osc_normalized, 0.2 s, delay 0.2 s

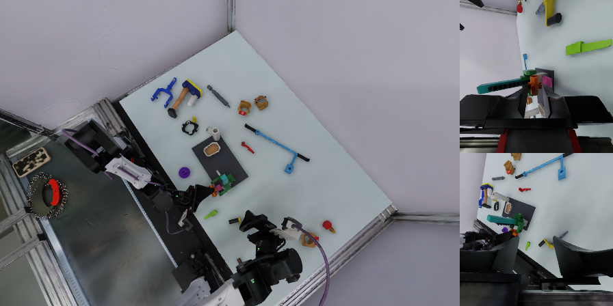R 278 -241 192, 58 57 -58, 35 -82 -46, 79. L 193 -62 76, 70 -63 -33, -36 9 -93, 31. Camera 217 -169 955, 15 21 -97, 81 -59 0

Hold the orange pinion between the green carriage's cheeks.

[0.000, 0.000, 0.000, 0.000, 0.000, 0.000, -0.88, 0.011, 0.003, 0.000, -0.010, 0.009, -0.034, 0.56]
